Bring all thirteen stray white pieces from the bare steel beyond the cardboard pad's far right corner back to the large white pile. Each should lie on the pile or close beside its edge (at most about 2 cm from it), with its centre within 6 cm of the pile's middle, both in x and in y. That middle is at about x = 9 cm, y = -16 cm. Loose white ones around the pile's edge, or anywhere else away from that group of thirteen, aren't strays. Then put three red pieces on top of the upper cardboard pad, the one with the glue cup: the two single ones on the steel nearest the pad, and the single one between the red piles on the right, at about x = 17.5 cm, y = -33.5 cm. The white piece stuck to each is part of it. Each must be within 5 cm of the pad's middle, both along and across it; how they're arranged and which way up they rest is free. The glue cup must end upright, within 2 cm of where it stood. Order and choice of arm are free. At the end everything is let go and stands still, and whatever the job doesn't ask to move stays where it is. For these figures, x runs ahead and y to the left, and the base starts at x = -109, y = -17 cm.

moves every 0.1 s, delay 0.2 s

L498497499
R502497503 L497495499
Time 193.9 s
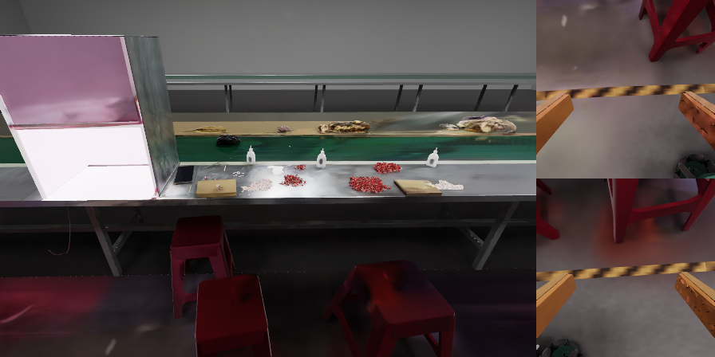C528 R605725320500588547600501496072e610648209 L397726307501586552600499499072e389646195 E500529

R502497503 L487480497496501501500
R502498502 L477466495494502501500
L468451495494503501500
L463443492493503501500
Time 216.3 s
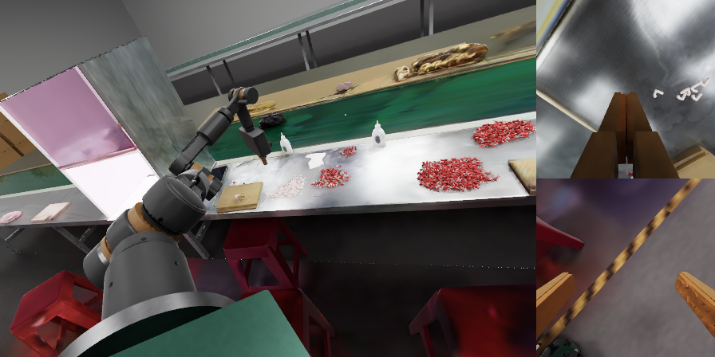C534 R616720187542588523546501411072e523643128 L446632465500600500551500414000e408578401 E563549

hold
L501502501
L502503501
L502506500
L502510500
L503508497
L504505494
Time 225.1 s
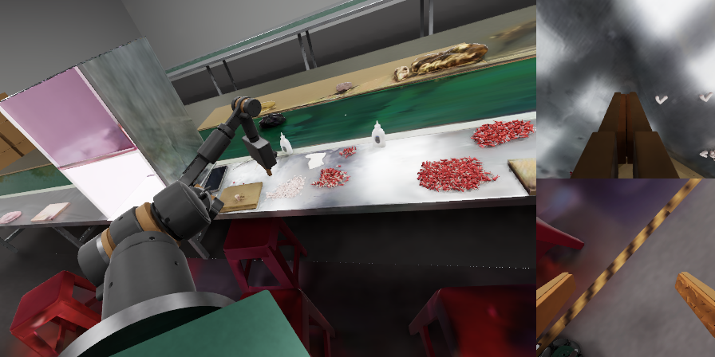C534 R616720187542588523546501411072e523643128 L450635448500600500551500414000e403592393 E563549

L509501483
L512501480
L513501478
L511500481
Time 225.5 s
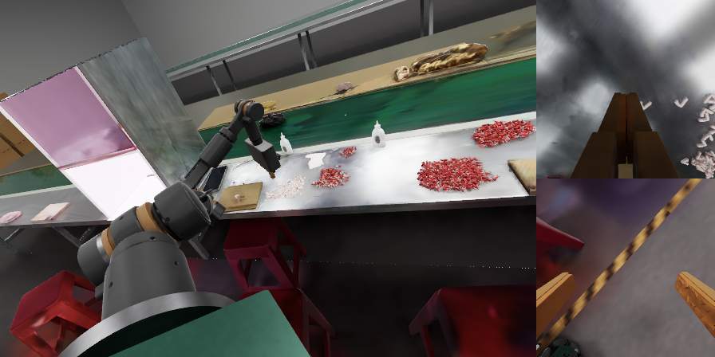C534 R616720187542588523546501411072e523643128 L454635442500600501552501415000e404595392 E563549

L509501485
L505501492
L502500497
hold
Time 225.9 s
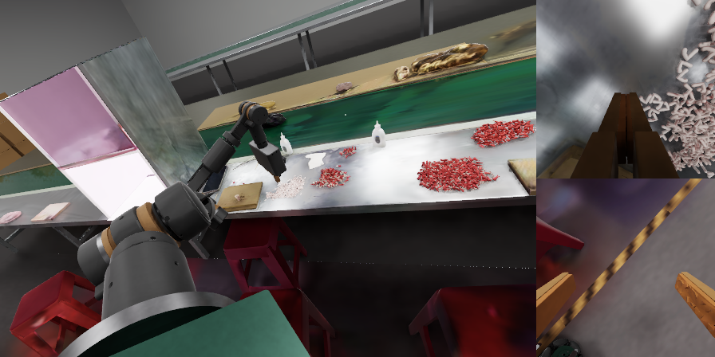C534 R616720187542588523546501411072e523643128 L457635436500600501552501414000e404597391 E563549

hold
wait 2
L500495500
L500490500
L505481499500503500500
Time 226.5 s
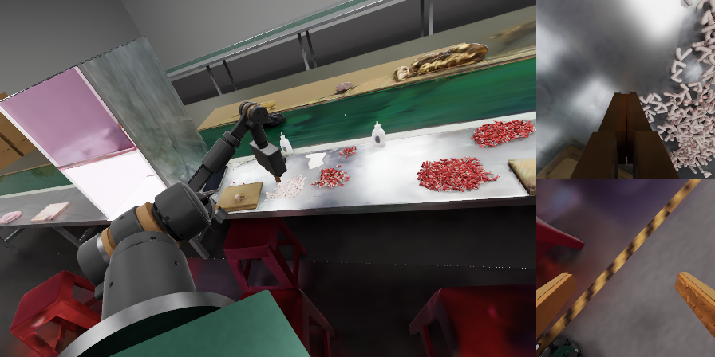C534 R616720187542588523546501411072e523643128 L457635435500600500552501414000e405597391 E563549

L511473498500506500500
L531479494500518499528
L548488490500528499528
L559494487500533500522
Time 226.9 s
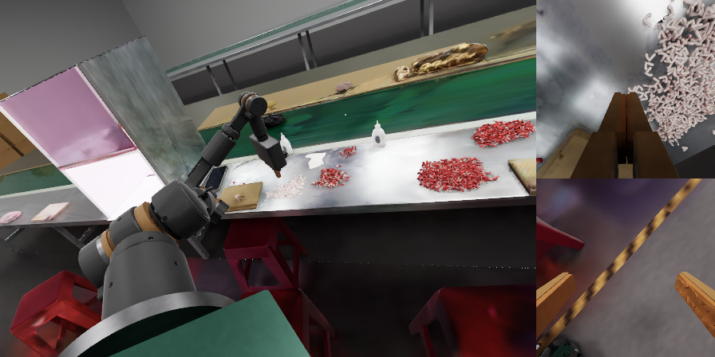C534 R616720187542588523546501411072e523643128 L463627434500600500540500408007e409592395 E563549

L565497486501536500510
L567498485500537499500
L567497484500537499500
L562497485500533500500
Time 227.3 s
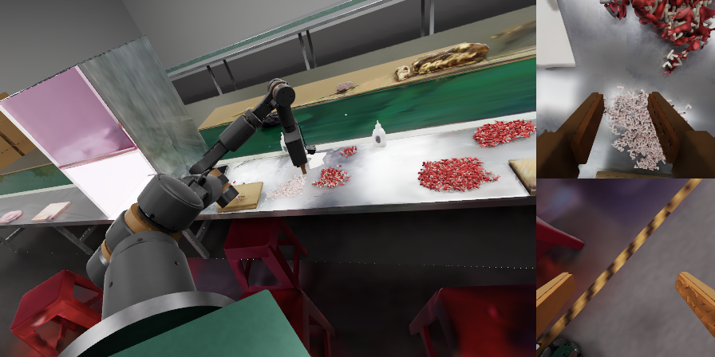C534 R616720187542588523546501411072e523643128 L490626427499600499487499401029e424585400 E563549

L557498487500530500500
L538502491500520499500
L520505495500510499500
L508506499500504500500e510510495
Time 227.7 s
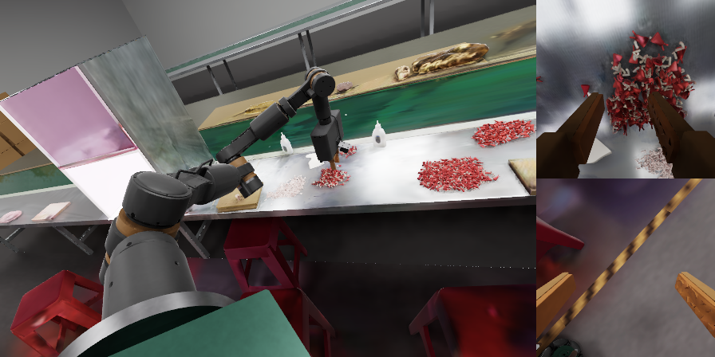C534 R616720187542588523546501411072e522643128 L513626421501600499447500415029e442584401 E563549

L502505499e506511495
L501504498
hold
hold
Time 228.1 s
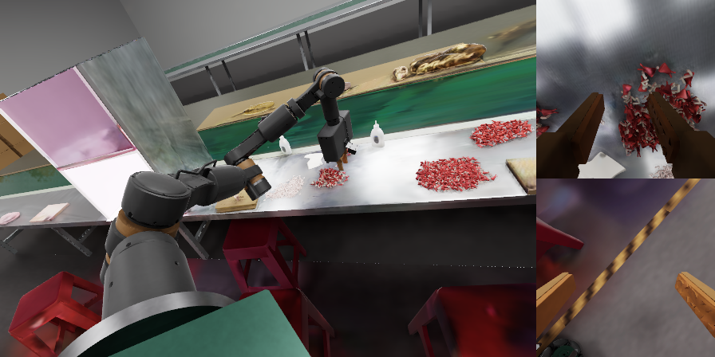C534 R616720187542588523546501411072e523643128 L514629422500600500445500417029e446585399 E563549

hold
L500497501
L500494500
L500486500500500500532
L500479500500500500532
L501476500500500499523e510496499
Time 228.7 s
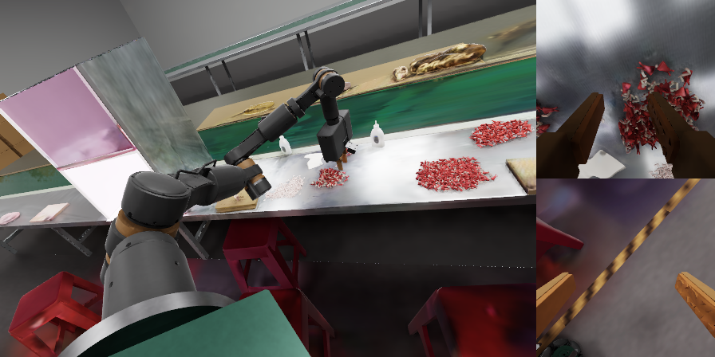C534 R616720187542588523546501411072e523643128 L514626422500600500444500417038e447585399 E563549

L501476500500500499512e511498498
L502484499
L501489500
L500495500
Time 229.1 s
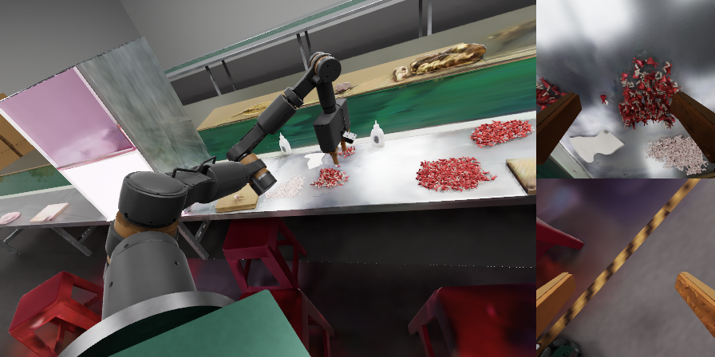C534 R616720187542588523546501411072e523643128 L514617422501600500445500417061e449583399 E563549

hold
Le505505497
Le505505497
hold
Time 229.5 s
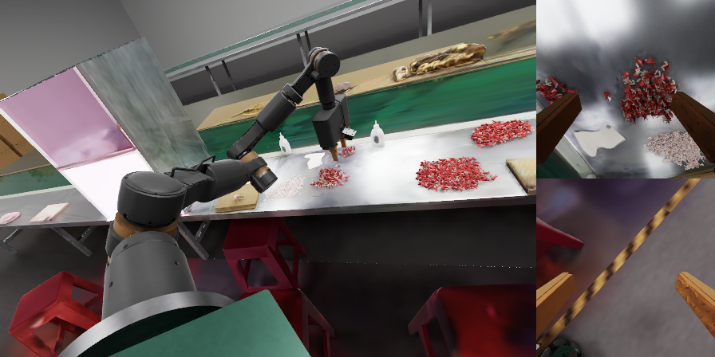C534 R616720187542588523546501411072e523643128 L514615422501600500445500417061e450582399 E563549

hold
hold
hold
L500503501500501500468
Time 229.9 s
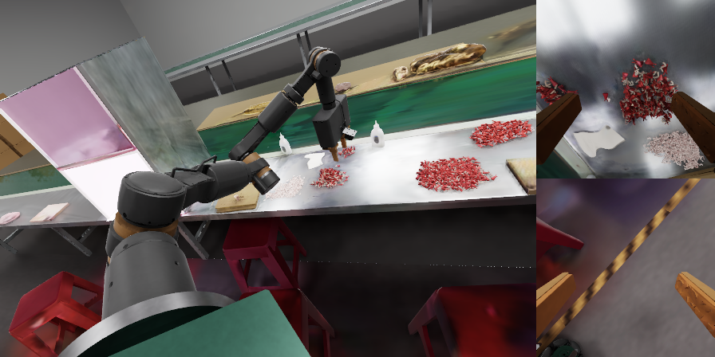C534 R616720187542588523546501411072e523643128 L514615421501600499444500417061e451583399 E563549

L500506501500502500468
L499512501500505501477
L498518502500507501488
L498521502500505500495
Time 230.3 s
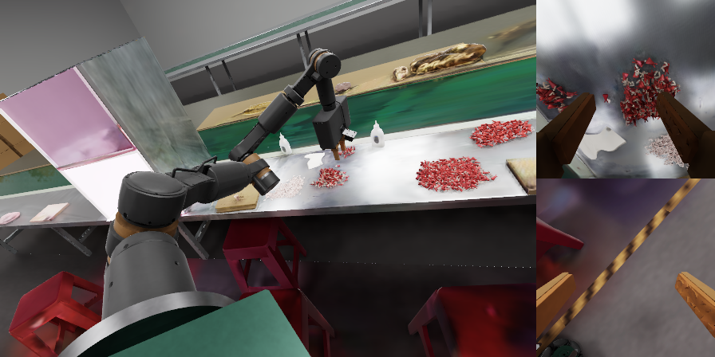C534 R616720187542588523546501411072e523643128 L514618422500600499441500419034e450584399 E563549

L498522501500503500500e498517494
L499519500e501516493
L500517498
L500509499
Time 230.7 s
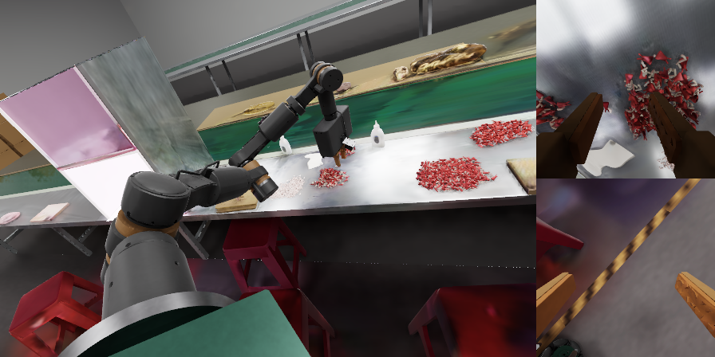C534 R616720187542588523546501411072e523643128 L513626423500600500437500422030e449588397 E563549

L499503500
hold
hold
hold
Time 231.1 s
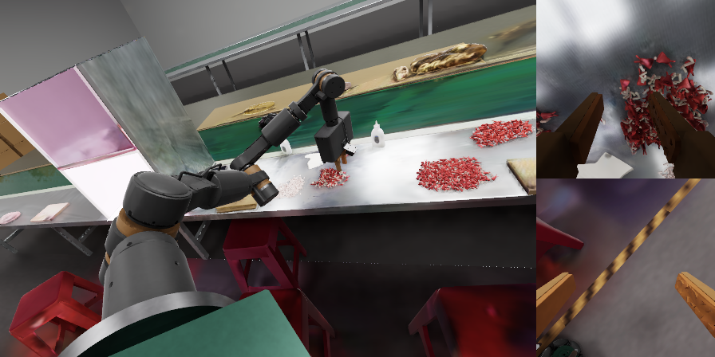C534 R616720187542588523546501411072e523643128 L513629422500600499437499422030e449590397 E563549

hold
L500497500
L500494500
L500486500500500500531
L500479500500500500531
L501476501501500500523
L501477501501500500511
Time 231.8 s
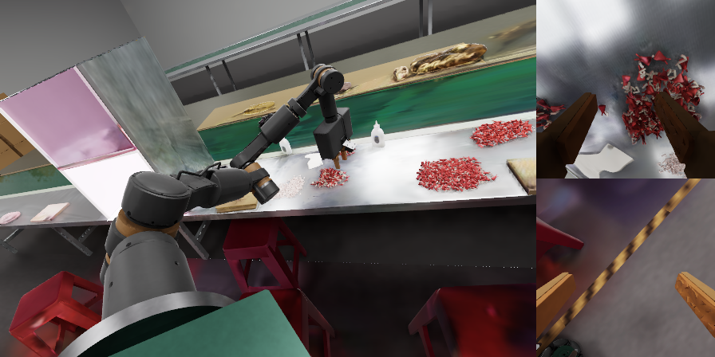C534 R616720187542588523546501411072e523643128 L513623423500600500437500423050e450588397 E563549

L501483500e509496499
L501490500e508500497
L501496499
hold
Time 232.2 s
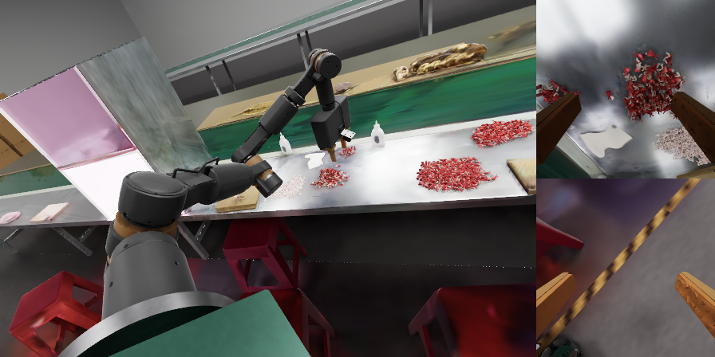C534 R616720187542588523546501411072e523643128 L513616422500600500437500423061e452585398 E563549

hold
hold
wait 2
L500503500500500500467
L500506500499500500467
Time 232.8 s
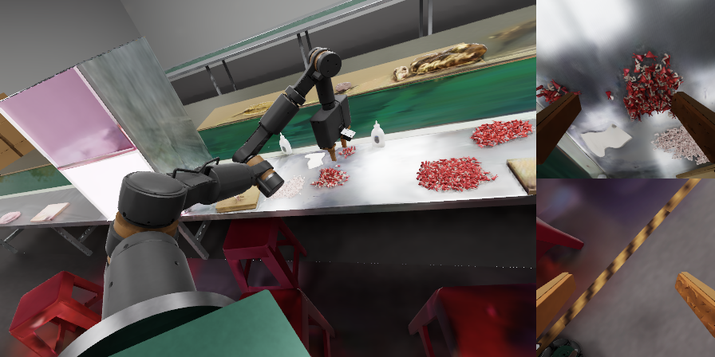C534 R616720187542588523546501411072e523643128 L513616423500600500437500423061e453585397 E563549

L500512500499500500476
L499518501500500500487
L499521500500500500495
L499522500
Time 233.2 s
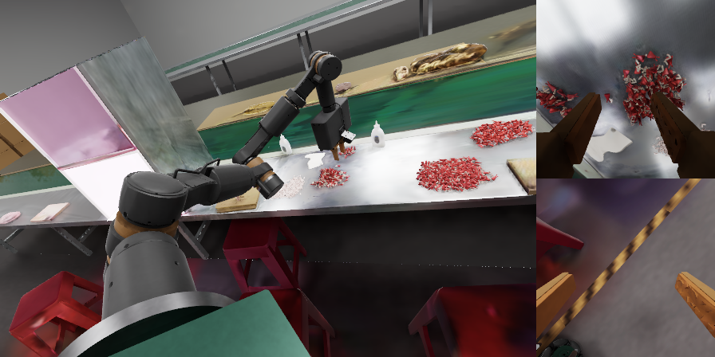C534 R616720187542588523546501411072e523643128 L513620423500600500437500423031e452587397 E563549

L499519500
L499516500e500512494
L499509499e502508495
L500504498
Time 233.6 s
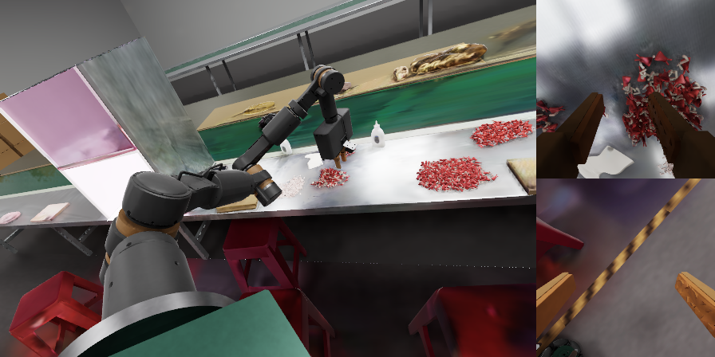C534 R616720187542588523546501411072e523643128 L513628423501600500437500422029e450591396 E563549

hold
hold
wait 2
L495498501500501500489
L489497502500502500489
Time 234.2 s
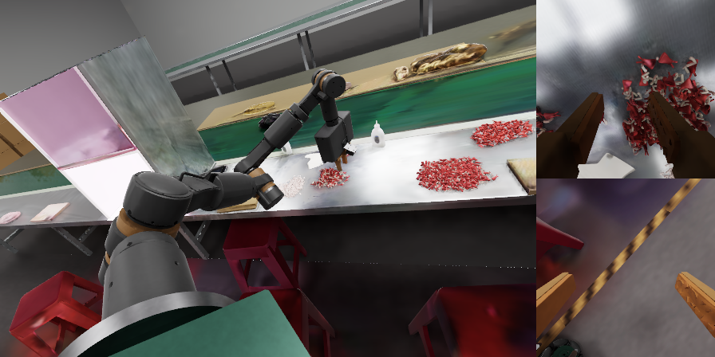C534 R616720187542588523546501411072e523643128 L513629423501600500437500423029e449593395 E563549

L469495504500507500494
L450493506500510501500
L438495509501511501500
L434498510501513500500
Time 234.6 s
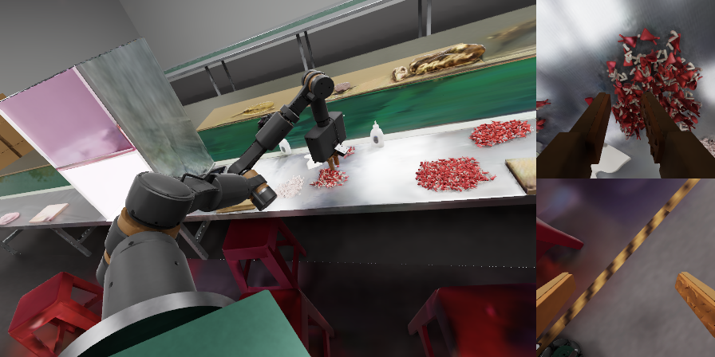C534 R616720187542588523546501411072e523643128 L501626424500600499430500429019e440593396 E563549

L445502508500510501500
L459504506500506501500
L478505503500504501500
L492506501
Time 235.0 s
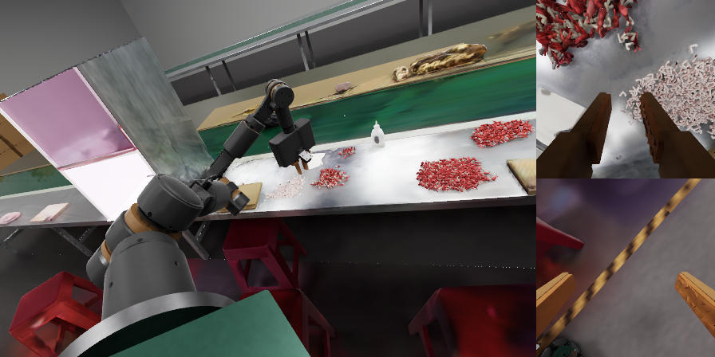C534 R616720188542588523546501411072e523643128 L478626427500600500420500440019e422594397 E563549

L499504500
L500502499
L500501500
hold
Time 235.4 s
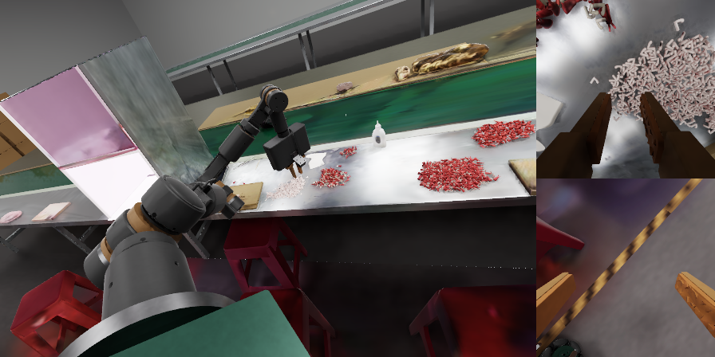C534 R616720187542588523546501411072e523643128 L477628427499600500419499442019e419595396 E563549

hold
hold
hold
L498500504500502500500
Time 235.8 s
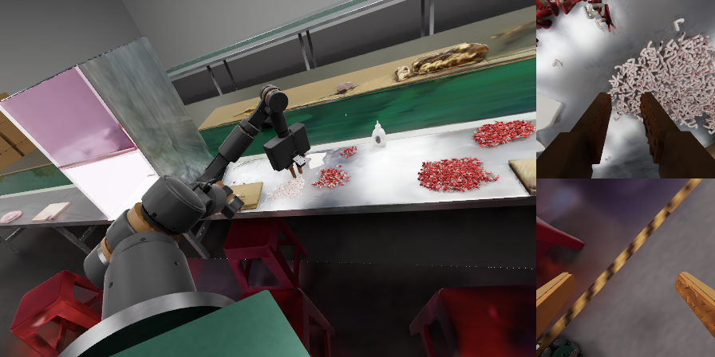C534 R616720187542588523546501411072e523643128 L477628427499600500419499442019e418594396 E563549

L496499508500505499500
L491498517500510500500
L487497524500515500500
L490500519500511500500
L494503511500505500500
